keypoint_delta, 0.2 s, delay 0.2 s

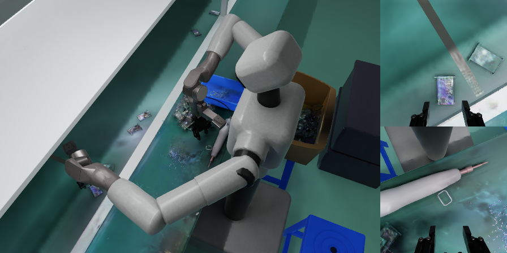R 53 1163 782, 15 97 -17, -71 -1 -70, 42. L -412 1153 539, -16 96 22, 80 0 59, 50. Camera 1236, 0 81 58, 100 0 0

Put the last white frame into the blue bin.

R514512466488500541537502511 L500500500496500497504500502
